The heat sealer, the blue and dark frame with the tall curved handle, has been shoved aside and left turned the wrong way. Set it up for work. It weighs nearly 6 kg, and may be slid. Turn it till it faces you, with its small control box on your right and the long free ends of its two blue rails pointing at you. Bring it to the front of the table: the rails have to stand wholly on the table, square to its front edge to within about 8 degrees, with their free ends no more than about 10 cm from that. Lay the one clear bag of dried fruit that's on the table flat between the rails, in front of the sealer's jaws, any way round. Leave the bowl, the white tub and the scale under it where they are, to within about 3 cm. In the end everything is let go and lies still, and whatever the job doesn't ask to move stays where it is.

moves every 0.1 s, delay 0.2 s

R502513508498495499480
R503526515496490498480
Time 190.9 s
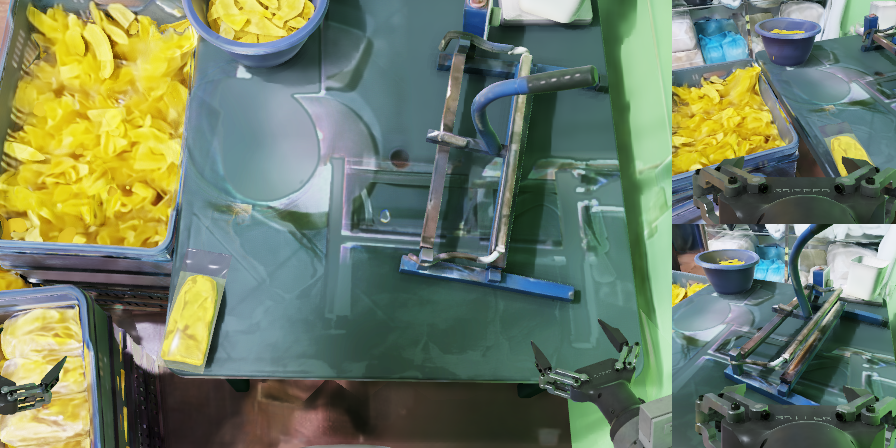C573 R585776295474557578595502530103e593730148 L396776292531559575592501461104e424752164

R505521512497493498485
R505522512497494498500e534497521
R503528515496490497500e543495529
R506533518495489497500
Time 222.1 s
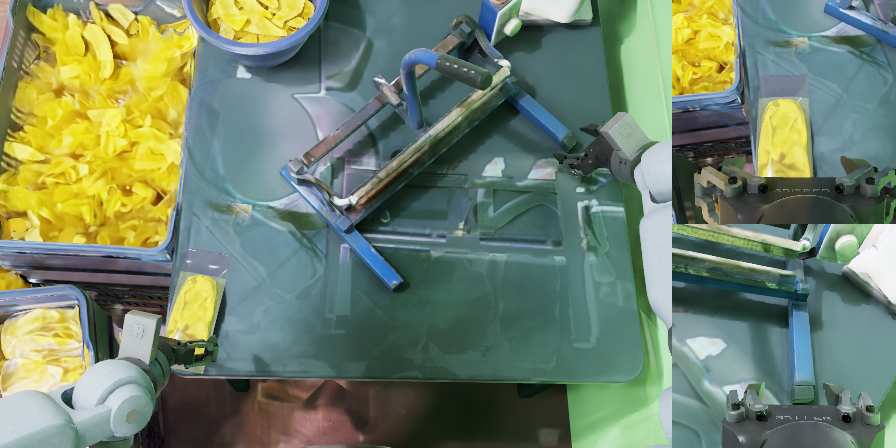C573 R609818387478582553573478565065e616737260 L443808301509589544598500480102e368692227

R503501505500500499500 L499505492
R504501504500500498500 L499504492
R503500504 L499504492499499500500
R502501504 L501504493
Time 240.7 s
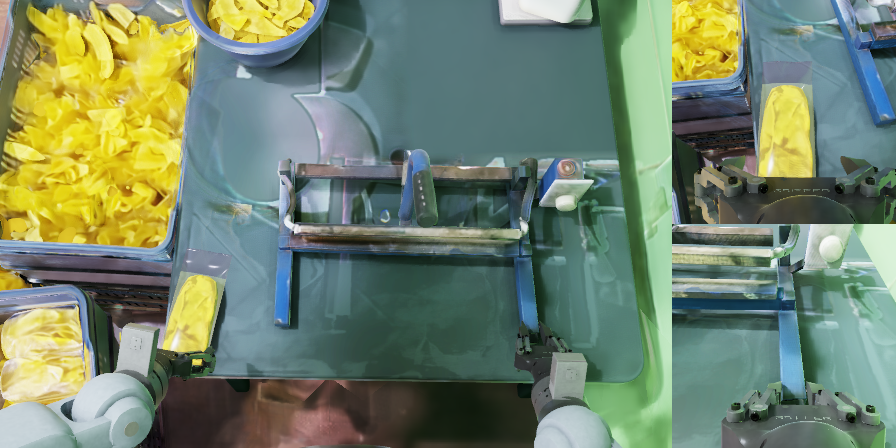C573 R587825305504573569600498496027e627731184 L441810297508590543598500482102e368692226

R488502495500499503490
R489503495500498503490
R490505494500498503490
R491506493499499503490
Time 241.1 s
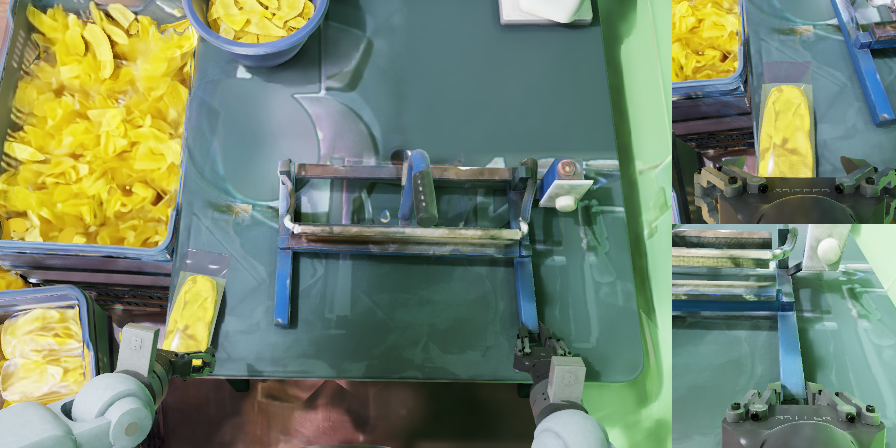C573 R587825305505571570600498495027e627732183 L441810297508590543598500482102e368692226

R491505493
R491504494
R491504494
R491504494
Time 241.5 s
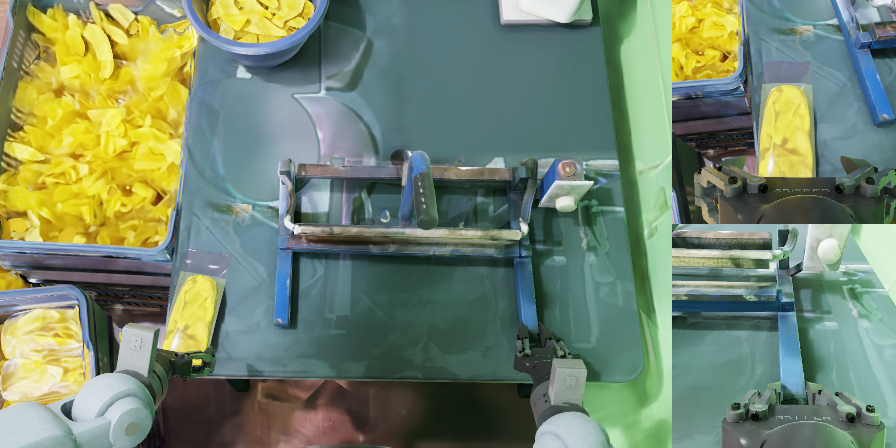C573 R587825305504571571600499496027e627731183 L441810297508590543598500482102e368693227

R491504494
R490504494
R490504494
R491504494
R495502497498499502521 L501513507499501500500
R500499500498499502521 L502526514
R500490498501498501538 L498533518
R504479498504499500526 L497534516
R500483495502499500515 L497525512499500501500
R499477494503499500524 L497520509
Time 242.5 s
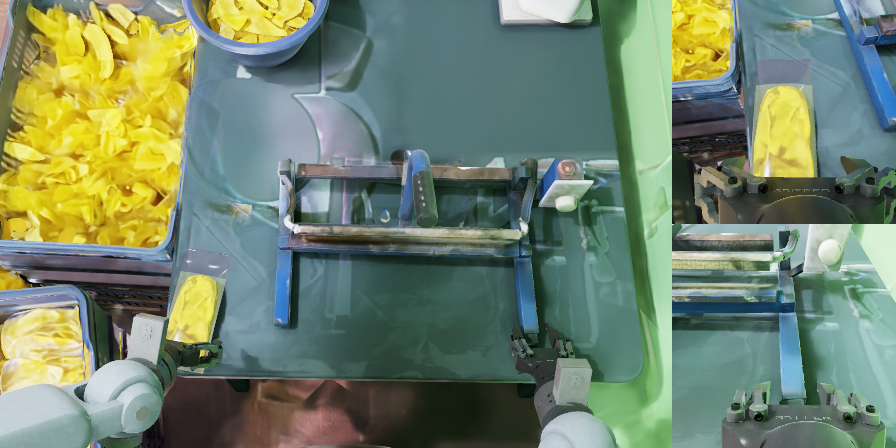C573 R587823304502571571600501497058e629728183 L443819302509590543598499481102e370696236

R500468492505498500521 L498520510
R499477493503498500515 L498515507e504510505
R498477492503498500520e503480489 L498511505e502509501
R499469489505499500517e502474484 L499509505
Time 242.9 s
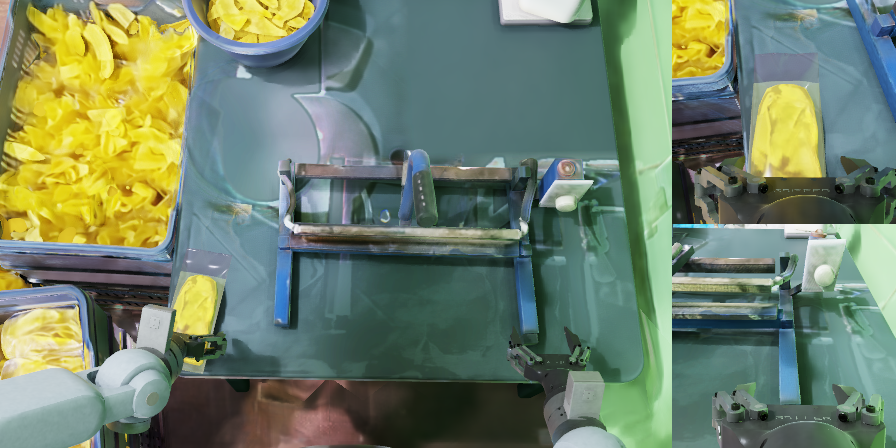C573 R588814302500567574600501499085e632720180 L443827306508590542598500481102e373700243

R499477492504499500512 L499506504
R498481493503499500500 L499504504
R500477492503499500500 L500504504
R498484494 L500502503499500500460
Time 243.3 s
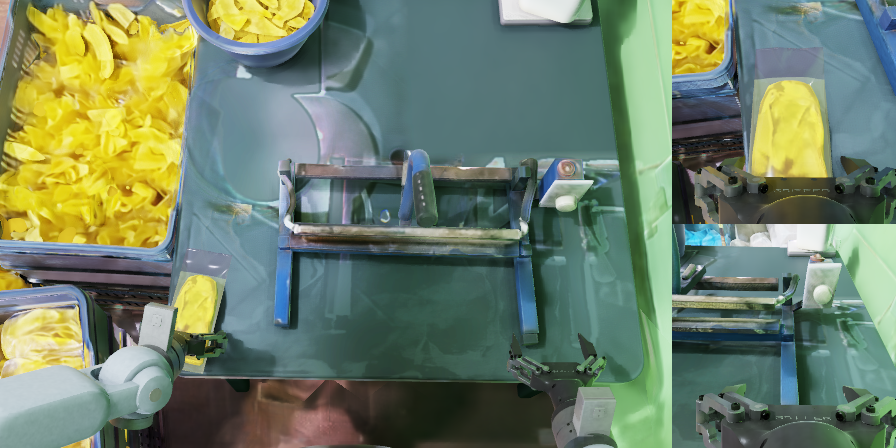C573 R588804298499563578600501500103e633711176 L442831307508591542598500481102e374703244

R498494498 L499500502499500500460
R499498501 L500499502500500500460
L500500502501500500460
L499500501501500500460
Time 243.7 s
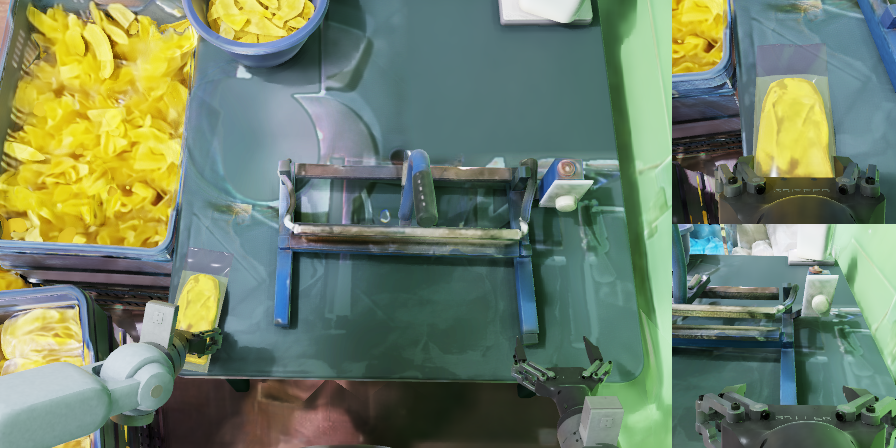C573 R588800296499562579600501501103e633707174 L443831308508591541598500481077e374703245

L499500501500500500460
L499500500500500500460
L499495500
L499488500
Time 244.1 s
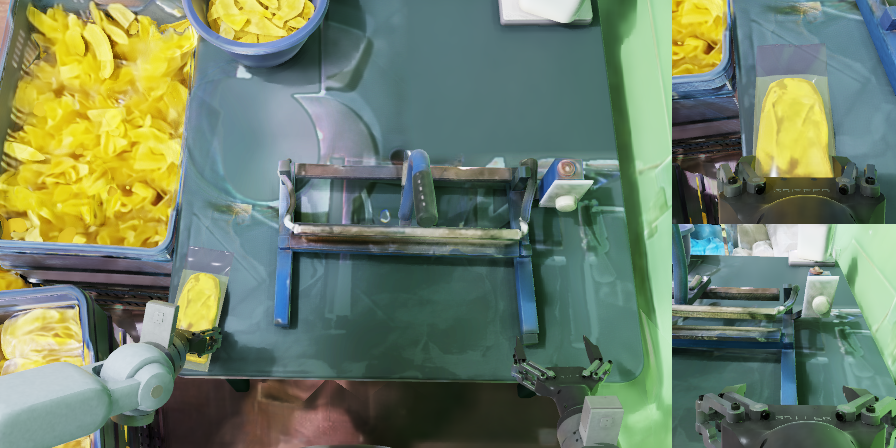C573 R587800297499562579600501501103e633707174 L443831308508591541598500480075e374703244

L501478501
L503473502
L504476503
L503481502
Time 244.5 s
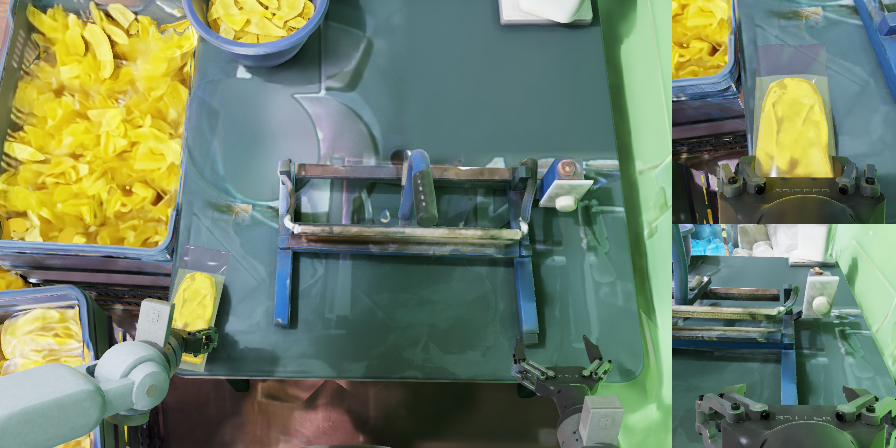C573 R587800297499562579600501501103e633707174 L442826308508591541598500481075e373701242

L502484501
L502485501
L502488501
L502490502
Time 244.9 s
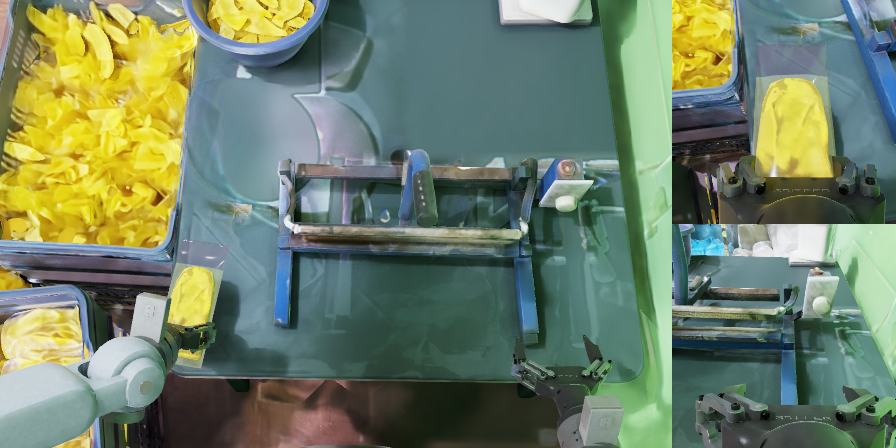C573 R587800297499562579600501501103e633707174 L442819308508591541598500481075e371698239

L501492502
L501492502e498501493
L501492501e498501493
L501493500
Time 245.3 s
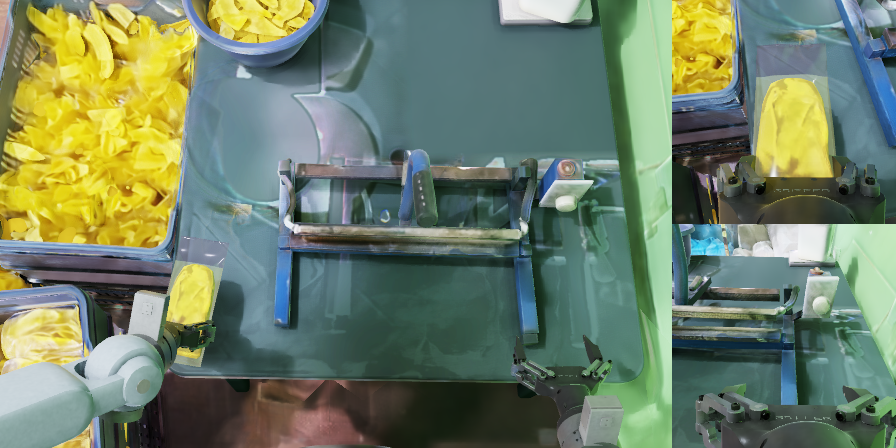C573 R587800297499562579600501501103e633707174 L442816308508591541598500481075e371697237

L501494500
L501496501
L501497502
L501498501
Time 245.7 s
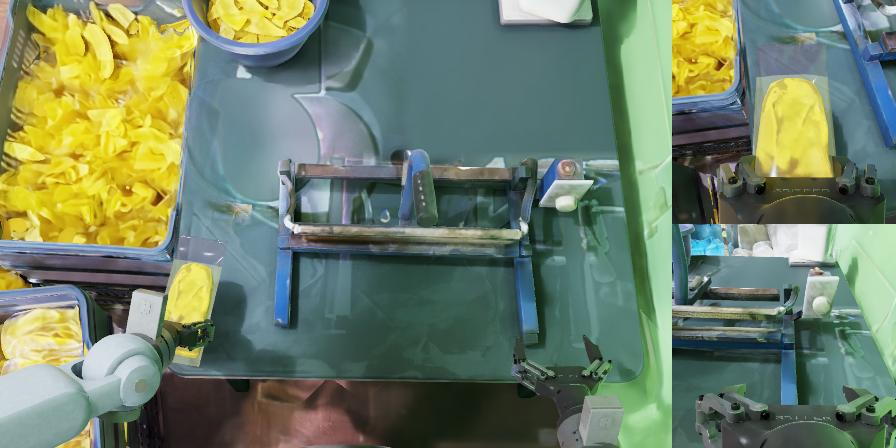C573 R587800297499562579600501501103e633707174 L442814308508591541598500481075e370697235

L501498501
L501499501
L501499501
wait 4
L511499497500508500490
L522498493500516500490
L528499488499519499490
L527500487499518499490
L527500488499518500490
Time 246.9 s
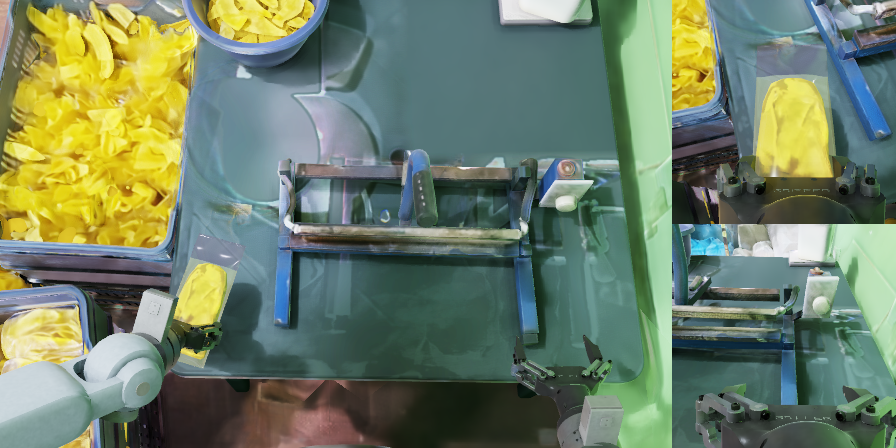C573 R587800297499562579600501501103e633707174 L448813307514590540594500466075e370697236

L527499488499519500490
L528499490500519500490
L527500491500519500490
L528500491499519500490
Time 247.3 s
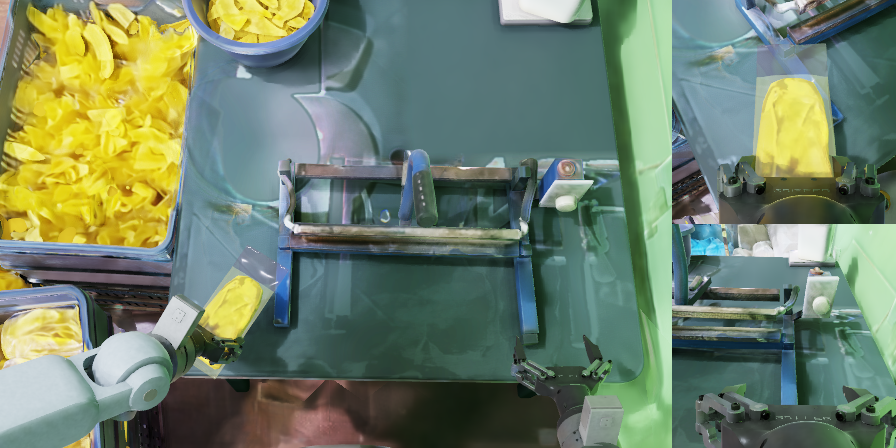C573 R587800297499562579600501501103e633707174 L461812302526590534580500439075e371697240

L525501494499518500490
L529501496499518500490
L532502497499518501490
L534501501500516500490
